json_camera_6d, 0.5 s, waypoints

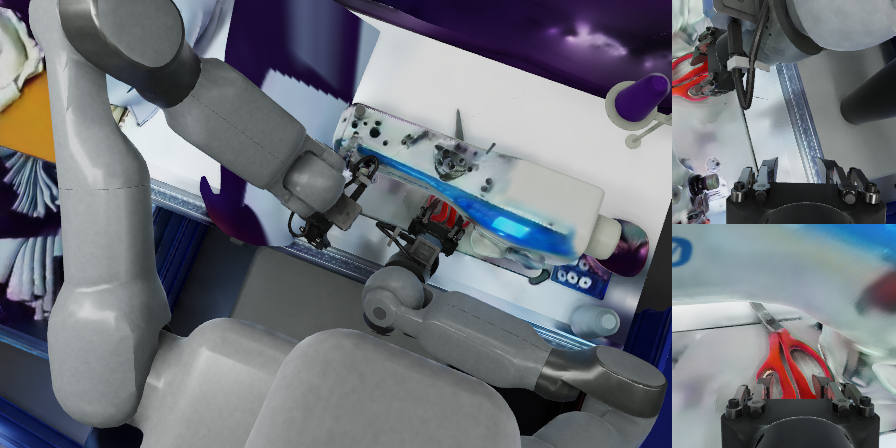R 215 -27 1344, 40 -48 78, 86 50 -14, 46. L 0 15 1215, 16 28 95, -59 79 -13, 47. Camera 1340, 0 -16 -99
{"right": {"position": [0.215, -0.027, 1.344], "rotation": [0.321, -0.723, -0.611, 0.857, 0.497, -0.137], "gripper": 0.046}, "left": {"position": [0.000, 0.015, 1.215], "rotation": [0.788, 0.541, -0.293, -0.594, 0.794, -0.129], "gripper": 0.047}}

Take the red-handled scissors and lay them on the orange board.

{"right": {"position": [0.217, -0.028, 1.348], "rotation": [0.326, -0.725, -0.607, 0.856, 0.498, -0.136], "gripper": 0.001}, "left": {"position": [0.000, 0.015, 1.215], "rotation": [0.788, 0.542, -0.292, -0.594, 0.794, -0.129], "gripper": 0.048}}
